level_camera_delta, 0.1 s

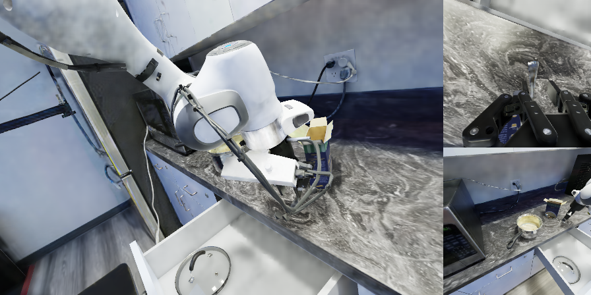R 69 316 425, 15 97 20, -81 1 58, 35. Camera 356, -11 36 93, 95 30 0

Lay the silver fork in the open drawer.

R507496505502497499501
